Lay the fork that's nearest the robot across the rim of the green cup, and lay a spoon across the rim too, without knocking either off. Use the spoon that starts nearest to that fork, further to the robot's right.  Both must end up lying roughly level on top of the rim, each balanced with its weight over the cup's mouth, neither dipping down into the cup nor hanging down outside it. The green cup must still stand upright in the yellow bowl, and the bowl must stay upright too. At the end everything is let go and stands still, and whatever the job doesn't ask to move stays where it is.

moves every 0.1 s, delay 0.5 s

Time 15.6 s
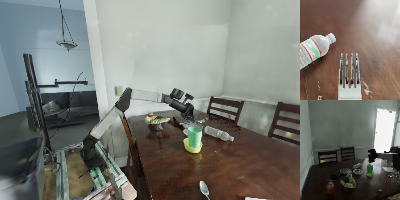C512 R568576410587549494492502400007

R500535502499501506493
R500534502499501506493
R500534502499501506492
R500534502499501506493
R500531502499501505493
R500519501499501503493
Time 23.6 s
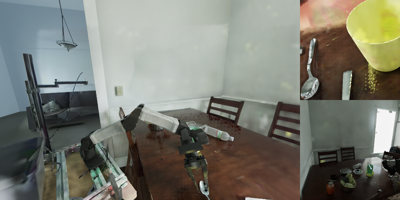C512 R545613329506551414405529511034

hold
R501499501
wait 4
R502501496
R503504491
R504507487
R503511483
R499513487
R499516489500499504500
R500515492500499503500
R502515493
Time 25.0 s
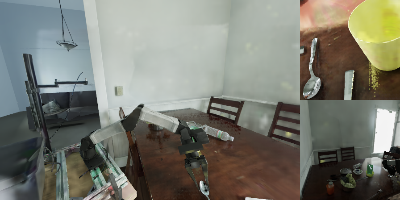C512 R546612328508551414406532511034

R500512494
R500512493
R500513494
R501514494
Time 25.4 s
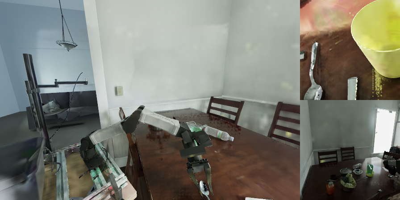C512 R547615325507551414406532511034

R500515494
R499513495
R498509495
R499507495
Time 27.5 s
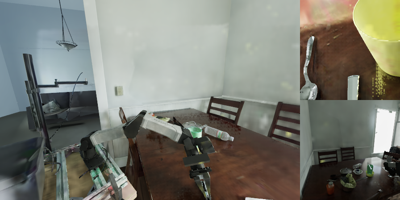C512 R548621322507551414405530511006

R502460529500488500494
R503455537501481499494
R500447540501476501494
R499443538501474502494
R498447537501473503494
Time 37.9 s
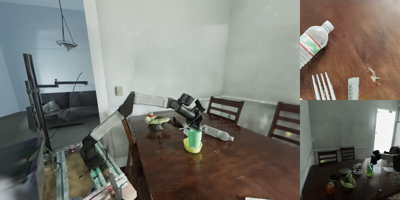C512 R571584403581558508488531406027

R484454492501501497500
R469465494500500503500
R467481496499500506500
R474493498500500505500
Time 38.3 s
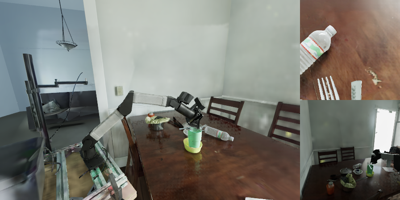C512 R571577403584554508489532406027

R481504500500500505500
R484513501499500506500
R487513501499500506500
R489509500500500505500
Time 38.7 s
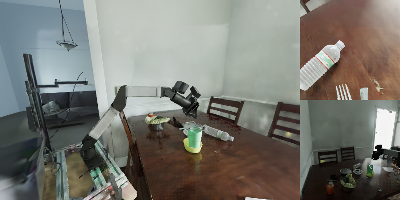C512 R563561401585552508489532406027

R490504501500500503500
R489502502
R489502502500500503500
R493503503
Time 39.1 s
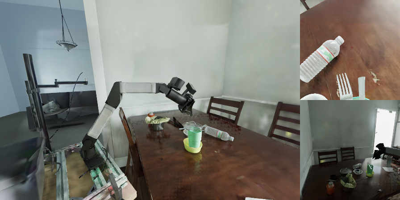C512 R558560401583555508488532406027

R496504503
R497507503
R497508504
R497507504
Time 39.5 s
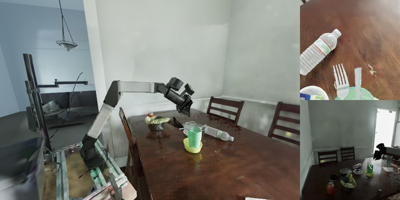C512 R554560400582556508488531406027

R498507503
R499505502
R500504501
R500504500
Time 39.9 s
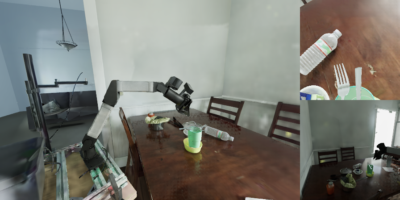C512 R554559400582556508488531406027

R501503500
R501503500
R501503500
R501503500
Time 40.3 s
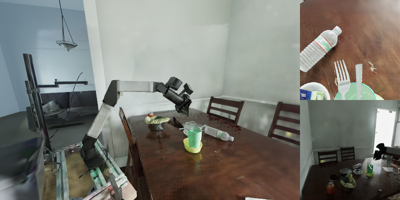C512 R553560401582557508488531406027

R501503500
R501503500
R501503500
R501503500
R501503500
R501503500
R501503500
R501502500
R501502500
R501502500
R501502500
R501502500
R501502500
R501502500
R501502500
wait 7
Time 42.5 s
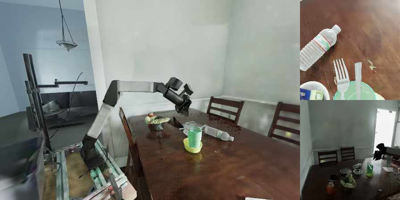C512 R553561401581558508487531406027

hold
hold
hold
hold
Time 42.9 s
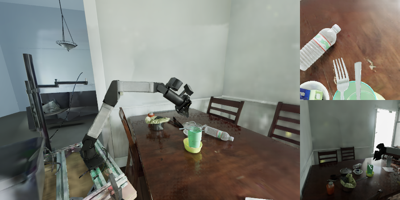C512 R553561401581558508487531406027

done
